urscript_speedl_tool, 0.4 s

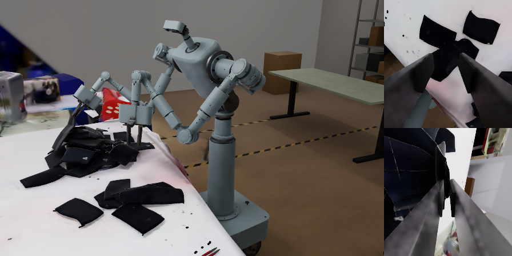R -716 631 1964, -58 71 -40, -59 -71 -38, 9. L -270 601 1451, -7 97 -23, -96 0 28, 44. Base. Head 0 66. Camera 912, 0 34 94, 100 0 0

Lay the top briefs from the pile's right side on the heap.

speedl(in_tool([0.038, -0.055, 0.127, 0.12, 0.01, -0.06]), a=5) # right
rq_move(255) # right
speedl(in_tool([0.000, 0.000, 0.000, 0.00, 0.00, 0.00]), a=5) # left
rq_move(127) # left
set_base([0.000, 0.000, 0.002])
set_head([0.00, 0.00])
